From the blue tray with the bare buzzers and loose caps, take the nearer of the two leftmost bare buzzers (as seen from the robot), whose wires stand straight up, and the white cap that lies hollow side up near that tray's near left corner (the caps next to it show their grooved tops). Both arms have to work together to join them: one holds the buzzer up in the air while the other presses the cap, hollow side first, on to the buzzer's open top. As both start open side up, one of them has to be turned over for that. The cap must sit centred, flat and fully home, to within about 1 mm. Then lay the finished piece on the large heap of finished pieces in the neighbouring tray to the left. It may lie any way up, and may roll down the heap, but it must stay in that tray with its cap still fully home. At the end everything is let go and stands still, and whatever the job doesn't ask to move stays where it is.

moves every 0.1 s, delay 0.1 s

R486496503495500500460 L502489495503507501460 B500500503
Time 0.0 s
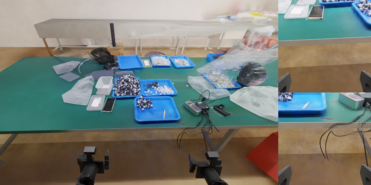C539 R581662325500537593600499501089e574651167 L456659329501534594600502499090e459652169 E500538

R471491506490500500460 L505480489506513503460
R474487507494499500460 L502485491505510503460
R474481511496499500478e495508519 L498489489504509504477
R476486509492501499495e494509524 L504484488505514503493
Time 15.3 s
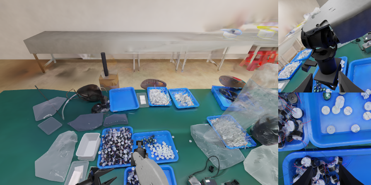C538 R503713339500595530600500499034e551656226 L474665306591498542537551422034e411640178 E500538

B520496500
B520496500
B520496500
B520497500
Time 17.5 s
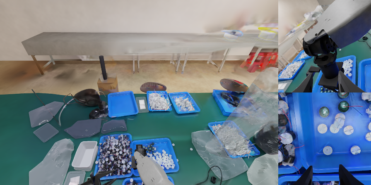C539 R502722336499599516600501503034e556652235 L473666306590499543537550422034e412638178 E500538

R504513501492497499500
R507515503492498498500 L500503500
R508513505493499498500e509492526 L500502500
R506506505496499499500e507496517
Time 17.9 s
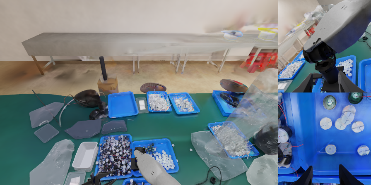C538 R503732336498600505600502507034e560651244 L474670307591499542537550422034e413640180 E500538

R504506504
R503507503
R502510500
R502506499e513499510
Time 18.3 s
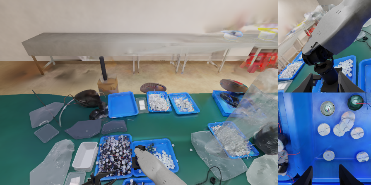C538 R504735338498600502600502507034e561650250 L474670307591499542537550422034e413640180 E500538

R502505499e515498512
R506504505
R508504509
R504505504e509498510
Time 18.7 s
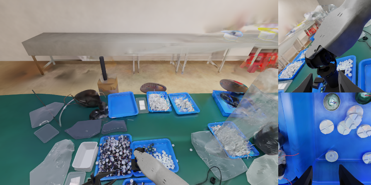C538 R503738337498600502600502507034e564649252 L474670307591499542537550422034e413640180 E500538

R501503500e509499508
R503501501
R506498505
R504499503
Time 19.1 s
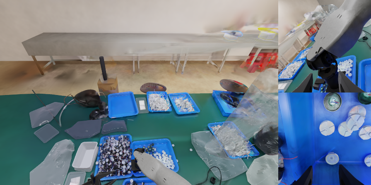C538 R503739336498600502600502508034e566648254 L474670307591499542537550422034e413640180 E500538

R502499501
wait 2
R504502501
R507504501
R507507501
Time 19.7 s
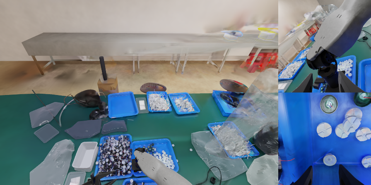C538 R504739337498600502600502507034e566648255 L474670307591499542537550422034e413640180 E500538

R505508501e509494511
R501506500e509493512
R501503504
R504503507
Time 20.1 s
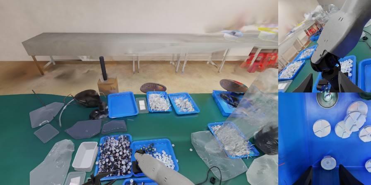C538 R505743336498600501600501508034e568647257 L474670307591499542537550422034e413640180 E500538

R502506503
R499506499e503495509
R499503498e504495508
R499498502
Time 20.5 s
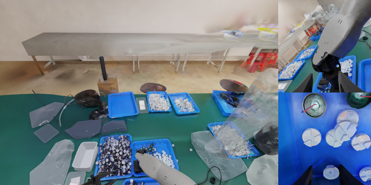C538 R506745337500600502600500507034e569645260 L474670307591499542537550422034e413640180 E500538

R500498502
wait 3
R501500497
R504500496
R504499497
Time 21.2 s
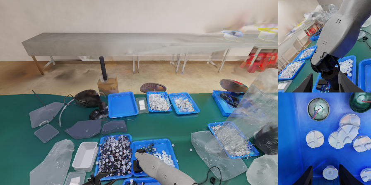C538 R506745338499600503600501507034e569645261 L474670307591499542537550422034e413640180 E500538

R503500497
Re504498502
Re503497503
R500498501
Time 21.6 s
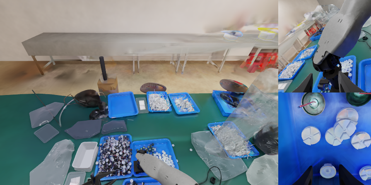C538 R507745336499600502600501507034e571645260 L474670307591499542537550422034e413640180 E500538

R501498502
hold
hold
hold
hold
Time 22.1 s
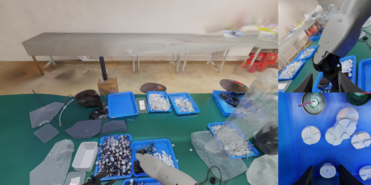C538 R507745336499600502600501507034e571645261 L474670307591499542537550422034e413640180 E500538

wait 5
R500499501
R500499501501500500495
R500499501501500500495e503497504
R500499500500500500492e503497504
R501498502500500500492
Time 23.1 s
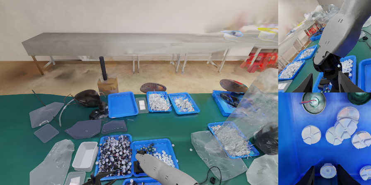C538 R507746336499600503600501507028e572645261 L474670307591499542537550422034e413640180 E500538

R500499501500500500492
R500500499500500500492
R499500499500500500492
R500499500500500500492
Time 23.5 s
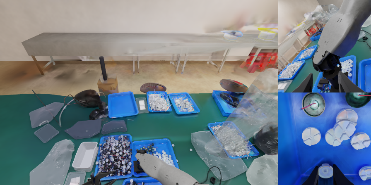C538 R507745337499600503600501507018e572644262 L474670307591499542537550422034e413640180 E500538

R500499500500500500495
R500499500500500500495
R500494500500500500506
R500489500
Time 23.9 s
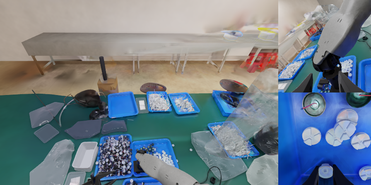C538 R507745337499600503600501507018e573644262 L474670307591499542537550422034e413640180 E500538

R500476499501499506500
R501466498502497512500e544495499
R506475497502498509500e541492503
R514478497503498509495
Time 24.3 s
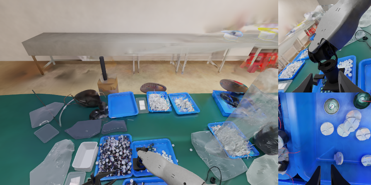C538 R504735336488599504599511510013e581644261 L474670307591499542537550422034e413640180 E500538

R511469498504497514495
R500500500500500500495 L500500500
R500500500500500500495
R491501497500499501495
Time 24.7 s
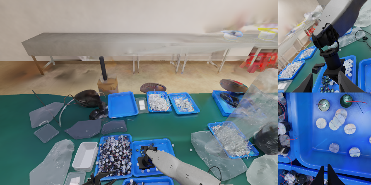C539 R512731332480598507597519512002e596642256 L476671301590499543538550422034e416641174 E500538

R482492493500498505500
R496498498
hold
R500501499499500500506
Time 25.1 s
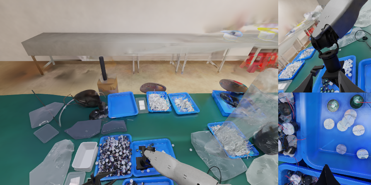C539 R507729331477597507596522515000e594643256 L476671301590499543538550422034e416641174 E500538

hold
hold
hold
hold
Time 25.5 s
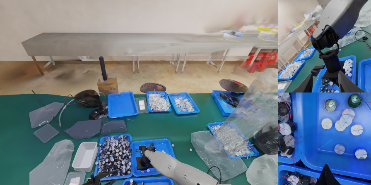C539 R507730331477597507597521514000e595642256 L476671301590499543538550422034e416641174 E500538

R502485494502498507533
R505471489503497515533
R509477491503498511524
R523483493503499508506e542485496
R518477489503497513500e547481495
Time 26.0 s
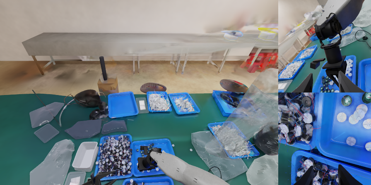C539 R508722327463592509592535518032e605641253 L476671301590499543538550422034e416641174 E500538

R508476488502496512500
R518476494504498511500 L506504512499503508500
R519474492504498514500 L511509524499505515500
R511478489503497511500e531484493 L508502523500504511500
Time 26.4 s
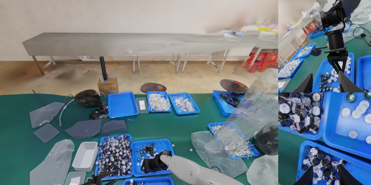C538 R509712328446583510583551522032e616635254 L476673308592506540531551420034e413641182 E500538

R518485488502498509500e531482492 L505499526500504511500
R518479486503497513500 L508506527499505515500
R512478491503497511500 L508507518499505512500
R517480492503498510500 L507500525500504511500
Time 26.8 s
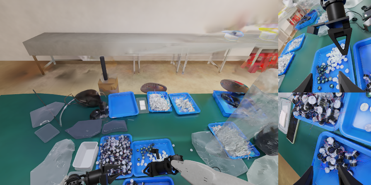C538 R513704322431572510571565527032e628629249 L481676317592523533515555418034e412644194 E500538

R518477489504497513500 L508505529499505515500
R512482487503498510500 L507507519499504512500
R516483487503498510500 L506500526501503511500
R515477484503497514500 L506507528499504515500
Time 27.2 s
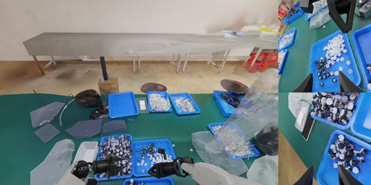C538 R518696318420559511559574533032e637624245 L484679326588538527502556417034e412645206 E500538

R510481487502497510500 L508508518498504512500
R511483486502498509500 L507501525500503511500
R509476482504497514500 L508509527500505515500
R505482483503497511500 L509511517499505512500
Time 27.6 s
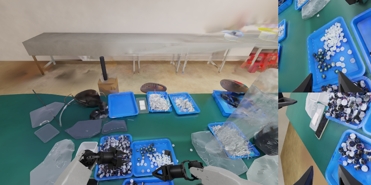C538 R522687313411544510544581538032e642620240 L487683333581555521486553417034e413646217 E500538

R504486481502497510500e507497484 L508505523500503510500
R501480478503497514500e506499482 L508512524500504514500
R499486480502498511500 L507515514499504512500
R495489475501497510500 L510509518499503511500
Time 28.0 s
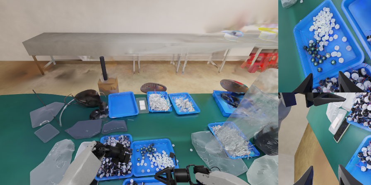C538 R522679307404526508527586543032e645619235 L491691339570570515470548418034e416646229 E500538

R492483474503496514500 L509515521499504515500
R494486481502498511500 L508515514499504512500
R491488479502498511500 L511510516500504510500
R487485475503496515500 L510517517499505514500
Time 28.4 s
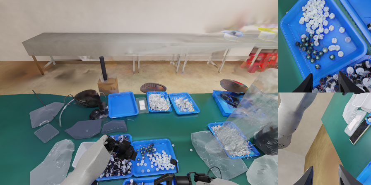C539 R521675293401511503511588547032e648621227 L496697339558580512459542419034e423647233 E500538

R489489479502497511500 L506519510498504512500
R493498490500499503500 L512513514499503510500
R498500499 L511518516499505514500
R499498501 L510529516498506520500
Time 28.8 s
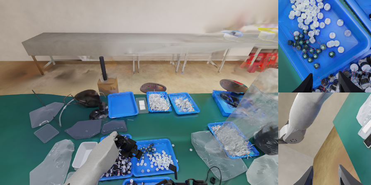C539 R518672286400499500499588548032e647623225 L499706343543590507447531421034e429647242 E500538

R500498501 L516525518499506518500
R500498501 L515525518499506518500
R500498501 L514526517499506518500
L509528513499505516500
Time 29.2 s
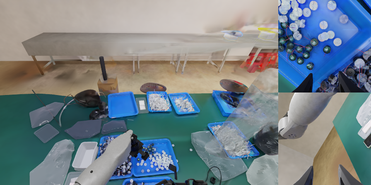C539 R518672286400499500500588548032e647623225 L503719348517598502434513426034e440645254 E500538

L508526510499504512500
L506522507499502508500
L503518504499501504500
L501515502
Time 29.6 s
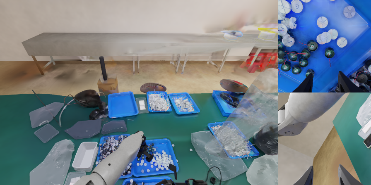C539 R518672286400499500500588548032e647623225 L506730351502600500429501430034e452642262 E500538

L498513501
L499507500
L500505500
L502505500
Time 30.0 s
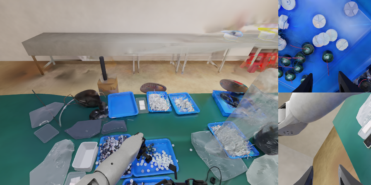C539 R518672286400499500500588548032e647623225 L504735351501600499429500430034e454642263 E500538

L502507500
L501507500
L500507500
L500505500
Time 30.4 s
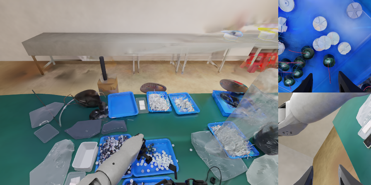C539 R518672286400499500500588548032e647623225 L505737351501600499429500430034e456642263 E500538

L500502501
hold
hold
hold
